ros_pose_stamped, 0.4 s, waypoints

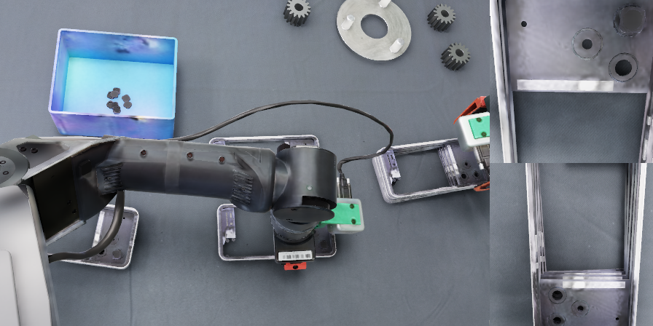R 368 -263 94, -2 19 -98, 100 6 -1, 93. L 289 9 19, 0 -19 -98, -100 4 -1, 93. Camera 163 197 696, 31 -19 -93, -9 -98 17
right_pose: {position: {x: 0.3683, y: -0.2629, z: 0.0943}, orientation: {x: -0.683, y: -0.724, z: -0.064, w: 0.073}}
right_gripper: {position: 0.0928}
left_pose: {position: {x: 0.2888, y: 0.0093, z: 0.0186}, orientation: {x: 0.688, y: -0.720, z: 0.066, w: 0.066}}
left_gripper: {position: 0.0934}

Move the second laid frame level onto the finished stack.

right_pose: {position: {x: 0.3681, y: -0.2627, z: 0.0943}, orientation: {x: -0.683, y: -0.724, z: -0.064, w: 0.073}}
right_gripper: {position: 0.0940}
left_pose: {position: {x: 0.2890, y: 0.0091, z: 0.0151}, orientation: {x: 0.688, y: -0.719, z: 0.066, w: 0.066}}
left_gripper: {position: 0.0674}
